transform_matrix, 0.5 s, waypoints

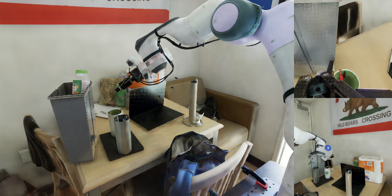R 808 182 307, 49 69 -53, 83 -56 4, 88. Camera -58 507 586, 80 -48 -36, -52 -85 -3
matrix: 0.269 0.827 0.494 0.808 0.455 -0.561 0.692 0.182 0.849 0.039 -0.527 0.307; gripper: 0.088

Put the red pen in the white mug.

matrix: 0.300 0.841 0.450 0.789 0.474 -0.541 0.695 0.179 0.828 0.005 -0.561 0.301
